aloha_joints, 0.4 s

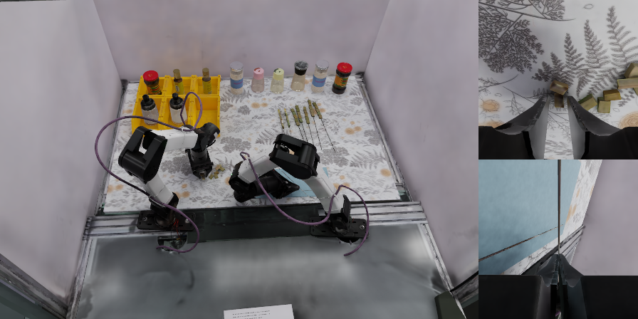R joints 75 125 71 -88 44 61, 139 -155 46, 53 -73 -43, 27 -34 90, 1. L joints -31 80 41 -41 -12 -50, 198 197 18, 25 9 -96, 36 -93 0, 20. Camera -593 17 1155, 61 3 -79, 4 -100 0
[-0.537, 1.403, 0.720, -0.713, -0.202, -0.873, 0.23, 1.314, 2.179, 1.234, -1.542, 0.764, 1.062, 0.01]

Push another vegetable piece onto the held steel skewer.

[-0.537, 1.407, 0.719, -0.712, -0.202, -0.873, 0.18, 1.314, 2.179, 1.234, -1.542, 0.764, 1.062, 0.00]
